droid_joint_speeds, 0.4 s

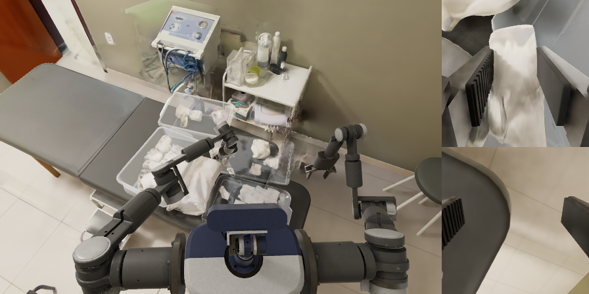R joints -58 64 89 -103 33 134 11, 453 -412 117, -4 2 -100, -2 -100 -2, 75. L joints -146 -111 158 -36 154 -77 107, 624 31 40, 33 10 -94, 27 -96 -1, 32. Camera -134 47 1276, 56 0 -83, -3 -100 -2

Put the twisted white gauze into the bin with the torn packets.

[0.00, 0.00, 0.00, 0.00, 0.00, 0.00, 0.00, 0.00, -0.04, 0.05, -0.01, -0.14, -0.05, -0.11, 0.02, 1.00]
